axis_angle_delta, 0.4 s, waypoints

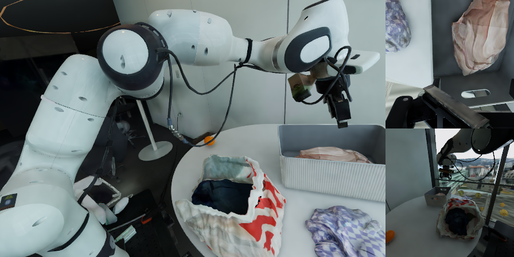R 802 -167 289, 28 -10 -95, 77 61 16, 88. Camera 205 -387 557, 36 84 -40, 86 -46 -20

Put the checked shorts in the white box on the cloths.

position: -15.0 -9.8 -0.8; rotation: 0.39 0.81 -0.43 11.9
